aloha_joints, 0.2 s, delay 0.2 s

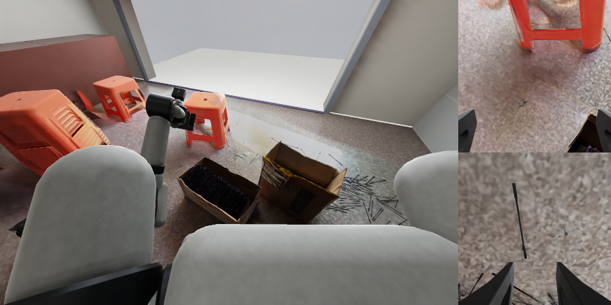R joints -11 98 -85 -90 -16 -9 3, 36 -484 126, -1 3 -100, 100 -2 -1, 31. L joints -11 19 6 -130 11 88 -2, 596 273 429, 74 11 -66, -4 -98 -21, 89. Torso joints 52. Base. Camera 63 60 774, 71 1 -71, 0 -100 0
[-0.192, 0.336, 0.102, -2.275, 0.183, 1.531, -0.040, 0.99, -0.197, 1.710, -1.491, -1.571, -0.280, -0.156, 0.051, 0.35, 0.052, 0.000, 0.000, 0.000]

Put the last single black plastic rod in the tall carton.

[-0.192, 0.336, 0.102, -2.275, 0.183, 1.531, -0.040, 0.99, -0.112, 1.602, -1.456, -1.441, -0.336, -0.144, 0.108, 0.35, 0.052, 0.000, 0.000, -0.001]
